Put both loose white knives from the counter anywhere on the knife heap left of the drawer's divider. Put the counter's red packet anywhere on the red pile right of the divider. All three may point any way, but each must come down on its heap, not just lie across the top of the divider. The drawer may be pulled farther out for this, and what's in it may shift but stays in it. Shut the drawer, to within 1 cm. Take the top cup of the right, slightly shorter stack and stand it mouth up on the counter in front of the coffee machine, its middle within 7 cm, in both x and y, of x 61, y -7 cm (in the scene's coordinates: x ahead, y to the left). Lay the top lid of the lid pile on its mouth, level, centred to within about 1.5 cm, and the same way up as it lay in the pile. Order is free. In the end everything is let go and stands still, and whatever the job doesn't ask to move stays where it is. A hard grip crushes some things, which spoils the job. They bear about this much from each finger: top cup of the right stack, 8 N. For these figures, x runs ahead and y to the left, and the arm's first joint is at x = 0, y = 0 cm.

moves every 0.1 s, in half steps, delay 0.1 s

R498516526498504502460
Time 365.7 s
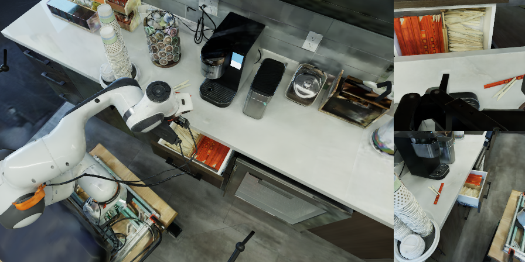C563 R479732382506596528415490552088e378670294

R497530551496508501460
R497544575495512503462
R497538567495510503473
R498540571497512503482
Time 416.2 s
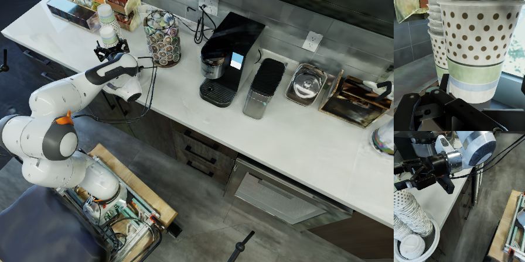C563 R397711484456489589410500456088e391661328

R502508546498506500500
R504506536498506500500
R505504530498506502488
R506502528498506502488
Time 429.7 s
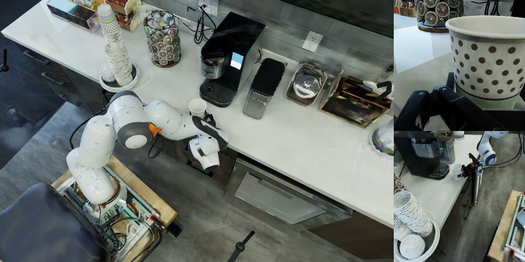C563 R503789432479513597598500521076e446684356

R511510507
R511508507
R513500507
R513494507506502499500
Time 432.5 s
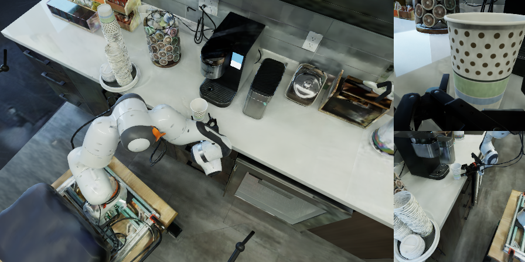C563 R507789425480510598598500520088e449685353

R500420436482484480500
R485402456476478470500
R480394471469476464500
R454404502466476461500
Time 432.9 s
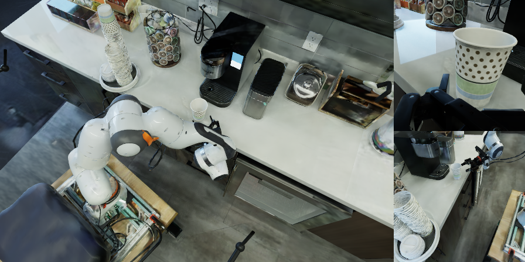C563 R508782417476516596596493526088e446680348

R430416529464476461500
R414436546467480466500
R409452549470484471500
R412462545473488475500
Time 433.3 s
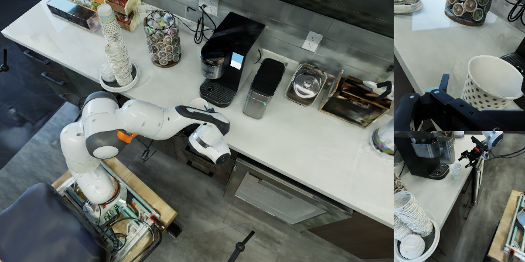C563 R500768421467537587587477543088e430669342

R435474526479492483500
R439474523480494481500
R441472525478492481500
R433468534477492476500
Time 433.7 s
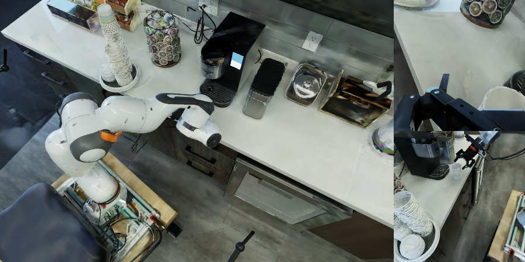C563 R490764428466547581582472551088e420665338

R446470529482494481500
R444466530482494481500
R442468530480494479500
R437466535477492476500
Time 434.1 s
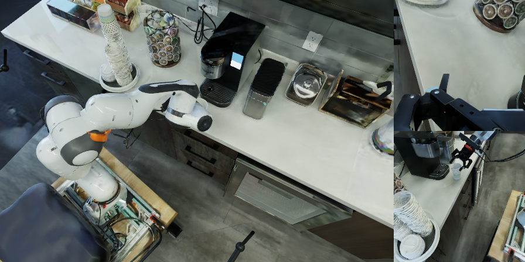C563 R479761435465558574574468559088e412662334

R448470529482494480500
R448466531482494480500
R448468531483494478500
R443466536479494475500
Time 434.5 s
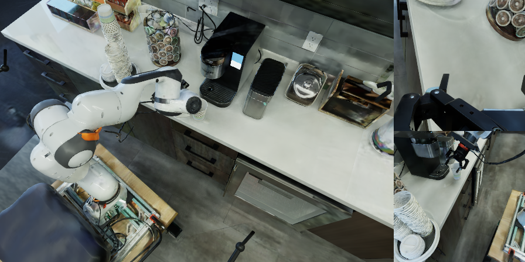C563 R470757441466567566566466567088e406661331

R454470531485496478500
R450470532485496478500
R446472529483494476500
R439472533481492473500
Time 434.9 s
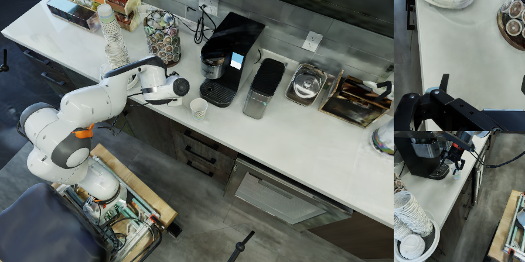C563 R460754447469575558557466574088e402661329

R428472535480492471500
R424472536480490469500
R429474531482492469500
R430480527484492470500
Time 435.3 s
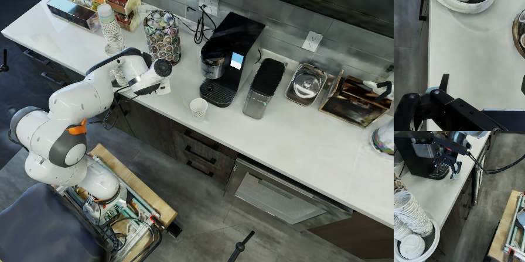C563 R449753452474584548547467582088e399661328

R429484523484490470500
R434488520486492472500
R429494515486492470500
R428498510486490470500
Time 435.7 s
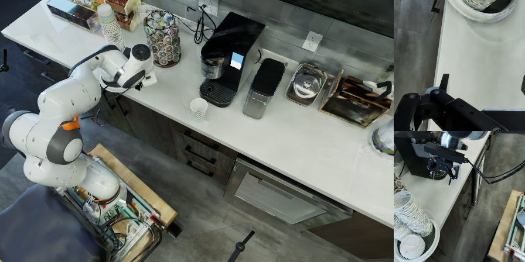C563 R434754455483592536534471590088e395661327

R427500506488490471500
R424506499488490473500
R424510491488492473500
R423514487488492473500
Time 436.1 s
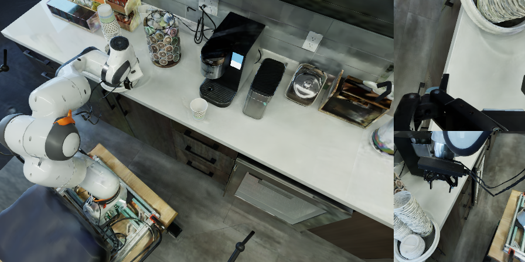C563 R421756456492596527522475594088e392661328

R445506488493496478500
R446508486493494478500
R444510483491494477500
R433514481489492475500
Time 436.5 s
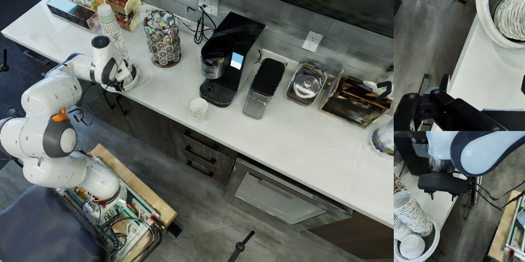C563 R410761454501598520514480597088e389661327

R442508485492494480500
R438508492492494480500
R437510498491492477500
R432514501489492477500
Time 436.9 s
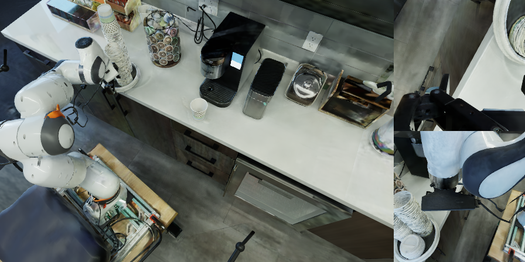C563 R400765451510599514506486599088e387661328

R422514519488492479500
R419512539490492479500
R432506548493494484500
R437504568494496488500
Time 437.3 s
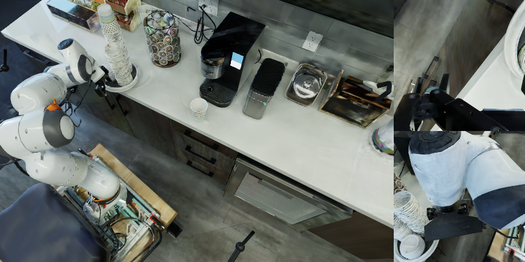C563 R389769449521597508498492600088e387662332

R441502581494498490500
R448500583495498493500
R452498596
R455496607498502498500
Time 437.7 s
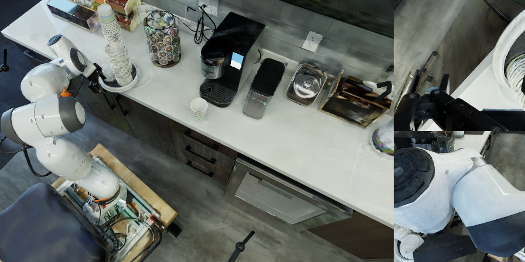C563 R381771456527596505493497600088e392663344

R455494615498502498500
R456492621
R457494624
R461494625500504500500
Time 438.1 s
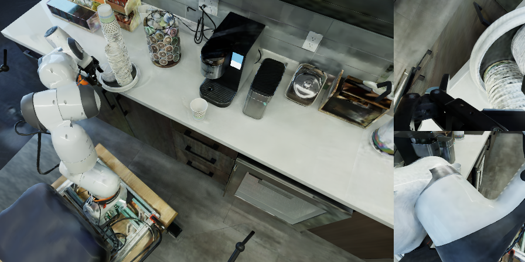C563 R376771469529596504491499600088e398668359

R473496602
R481502602
R488506598502506498500
R492508597503506497500
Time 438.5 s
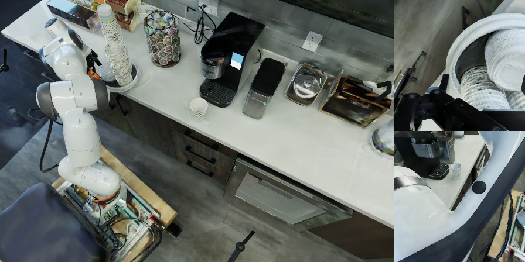C563 R372772481528596503490500600088e401675373

R495504577503506497500
R502510562503506497500
R511512550503504497500
R517510543503504497500
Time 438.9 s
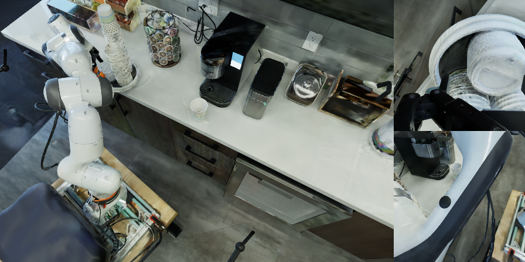C563 R371774488529596502490501600088e401681380

R520508537503504497500
R517504535505502495500
R515502532505502495500
R514500530505500495500
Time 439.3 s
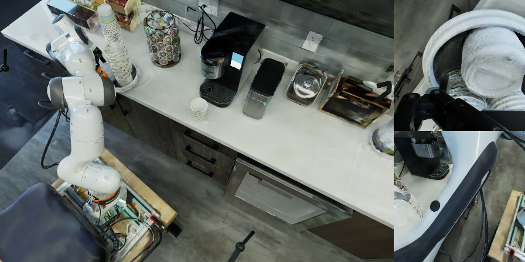C563 R374778491529596500492502600088e402684383

R513500532505500495500
R513500532505500497500
R509498531505500497500
R506494528505500497500
